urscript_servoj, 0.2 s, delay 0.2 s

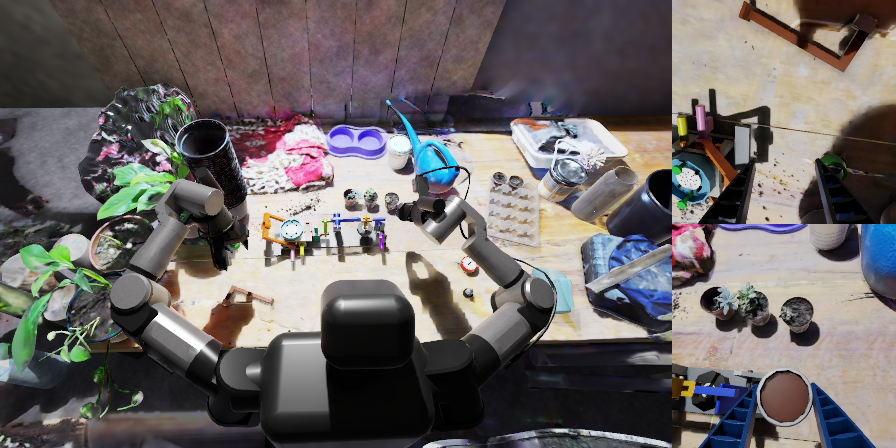R joints -56 -69 32 -107 -61 72 -46, 529 -223 185, 61 17 -77, 12 -99 -12, 40. L joints -77 78 -56 -82 105 94 -122, 410 309 171, -5 -17 -98, -13 98 -16, 45. Camera -89 27 1154, 51 -2 -86, -3 -100 1
servoj([-0.9820, -1.2028, 0.5563, -1.8696, -1.0688, 1.2511, -0.8082]) # right
rq_move(155) # right
servoj([-1.3414, 1.3604, -0.9740, -1.4379, 1.8377, 1.6324, -2.1300]) # left
rq_move(142) # left

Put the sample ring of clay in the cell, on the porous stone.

servoj([-1.2065, -0.9538, 0.6439, -1.8277, -0.9971, 1.4195, -0.6616]) # right
rq_move(255) # right
rq_move(144) # left
